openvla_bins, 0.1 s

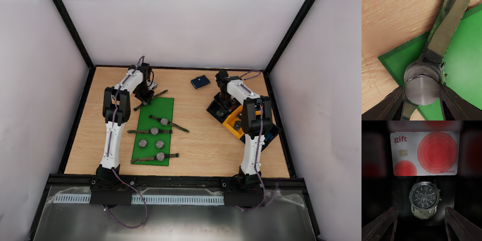R 240 -79 1111, 12 36 93, 68 65 -34, 52. L -203 -112 1148, -1 49 87, 88 42 -23, 39. Camera 972, 3 -50 -87

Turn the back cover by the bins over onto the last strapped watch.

128 129 130 127 128 127 143 128 128 128 128 128 128 90
